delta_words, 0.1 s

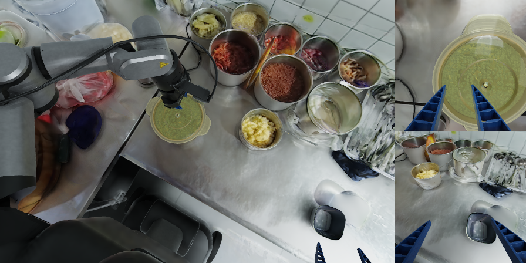R 377 623 -180, 11 57 81, 99 -2 -12, 101. L -52 688 266, 21 98 -8, -37 1 -93, 42. Camera 839, 0 97 23, 100 0 0

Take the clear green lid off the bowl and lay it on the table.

L right 2 down 2 near 3 tipaway 0 open 1
